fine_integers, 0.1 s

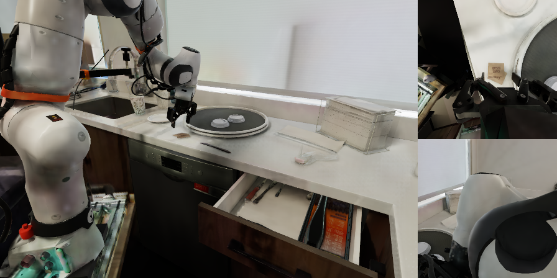R 276 555 60, -17 25 -95, 81 58 1, 78. Camera 287 -493 432, 11 91 -39, 99 -12 0
27628,55470,6014,-13090,-25501,-2146,7836

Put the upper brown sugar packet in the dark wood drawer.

27723,55774,5729,-13466,-25353,-1995,7783
